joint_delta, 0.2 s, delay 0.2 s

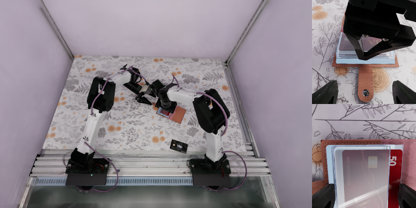R joints 38 117 78 -45 13 62, 335 -94 23, 22 -12 -97, -42 -91 2, 65. L joints -22 147 115 -65 63 97, 375 -7 45, -38 -81 -45, -91 41 1, 58. Camera -110 4 850, 49 -4 -87, 0 -100 4

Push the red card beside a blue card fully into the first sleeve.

R501505511492502500487 L500500500500500500499
